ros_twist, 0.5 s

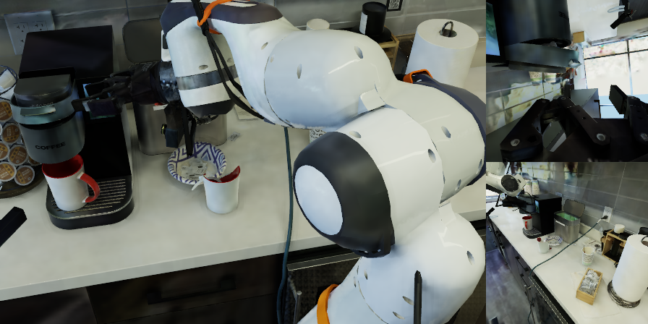R 491 368 391, 27 92 -28, -94 31 12, 58. Camera -376 210 974, 74 -11 -66, -15 -99 0

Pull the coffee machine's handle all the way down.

twist: {linear: {x: -0.017, y: -0.034, z: 0.006}, angular: {x: -0.01, y: -0.01, z: 0.00}}
gripper: {position: 0.080}
